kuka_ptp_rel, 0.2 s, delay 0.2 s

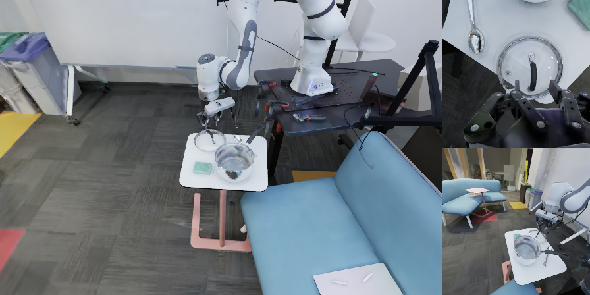R joints 1 40 11 -121 -18 158 93, 542 134 112, -1 1 -100, 93 36 -1, 50. Camera 662 1035 873, -13 -69 -71, -98 19 0

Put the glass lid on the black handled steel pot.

PTP_REL {A1 -0.02, A2 -0.05, A3 0.03, A4 -0.06, A5 0.00, A6 0.01, A7 -0.03}
GRIP(49.7)
